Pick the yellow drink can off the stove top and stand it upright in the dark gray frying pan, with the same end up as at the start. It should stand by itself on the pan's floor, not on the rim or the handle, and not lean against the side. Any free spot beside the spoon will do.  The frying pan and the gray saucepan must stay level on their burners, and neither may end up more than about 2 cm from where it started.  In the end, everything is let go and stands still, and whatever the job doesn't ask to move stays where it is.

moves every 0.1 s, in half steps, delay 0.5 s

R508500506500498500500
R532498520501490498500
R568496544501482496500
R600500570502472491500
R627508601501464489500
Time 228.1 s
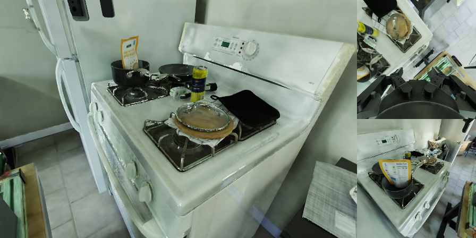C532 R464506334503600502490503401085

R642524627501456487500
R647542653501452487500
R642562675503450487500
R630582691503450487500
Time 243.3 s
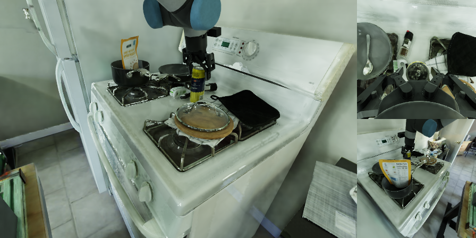C532 R521557419520597517565500424074

hold
hold
hold
hold
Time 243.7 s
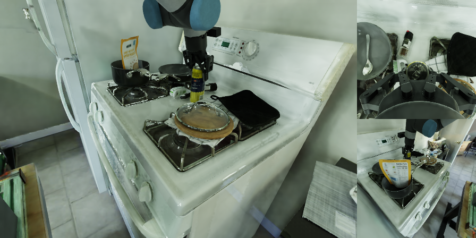C532 R521557419520597517565500424054

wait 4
R498488501
R500476500
R500472500
R502466501
R502462501
R502454501
R502460501
R502458501
R503458503
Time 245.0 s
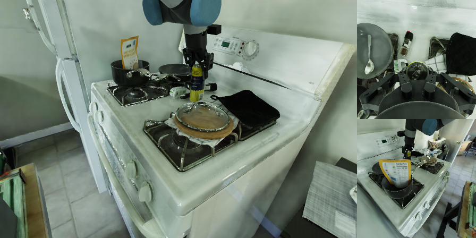C532 R520554418519597516565500424054

R503452503
R503458503
R501456504
R502456506
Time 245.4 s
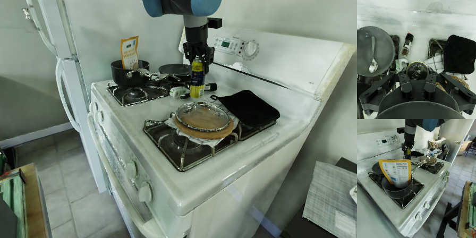C532 R520550418519597516565500424054

R500452508
R500458508
R499458511
R499458511
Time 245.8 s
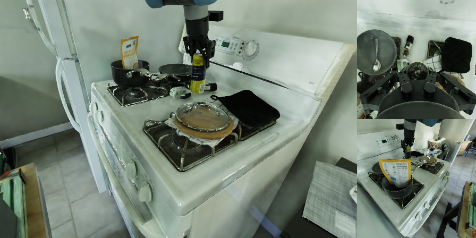C532 R520544418519597516565500424054

R499454513
R498462509
R500474506
R501484502
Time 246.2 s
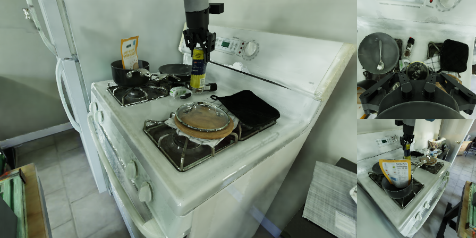C532 R520539420519597516565500424054

R502486501
R502486501
R502486501
R502490501
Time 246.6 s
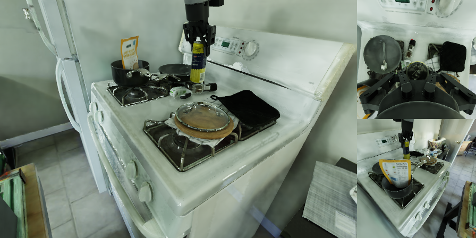C532 R519534421519597516565500424054

R501494502
R501496502
hold
hold
hold
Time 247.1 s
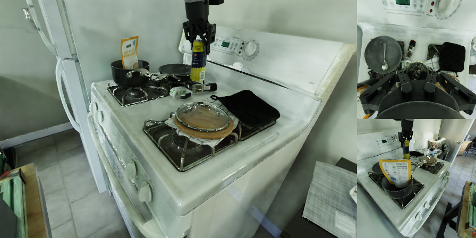C532 R520533421520597517565500424054

hold
R496498522
R483496577
R462498645
R440504686
R429512681
R441514628
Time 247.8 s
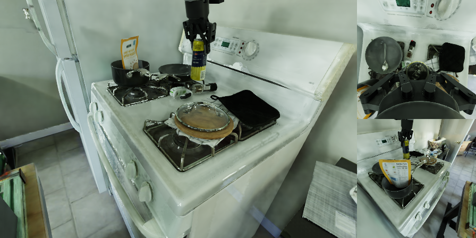C532 R520532422520597517565500424054

R469514560
R492512515
R500512500
R500512500
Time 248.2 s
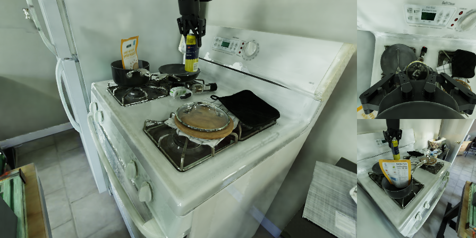C532 R512531447520596517565500424054

R500512500
R500512500
R500510500
R500506500
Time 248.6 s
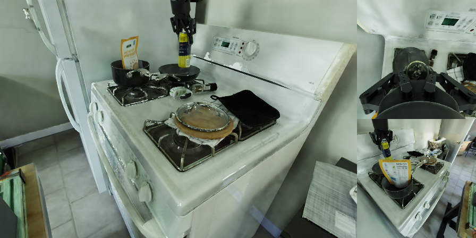C532 R507531459520596517565500424054

R500504500
hold
hold
hold
R500512500
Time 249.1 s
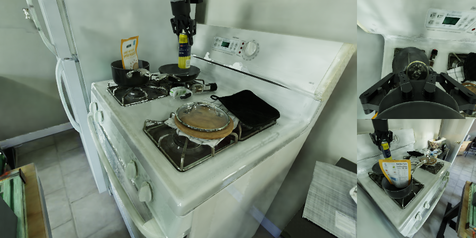C532 R507532459520596517565500424054

R500522500
R500528500
R500526500
R500524500
R500522500
R500516500
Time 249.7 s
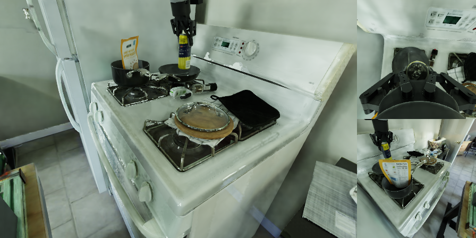C532 R507533459520597517565500424054

R500514500
R500514500
R500516500
R500514500
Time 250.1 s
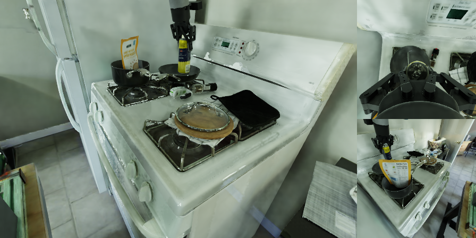C532 R507538459520597517565500424054

R500512500
R500510500
R500510500
R500510500
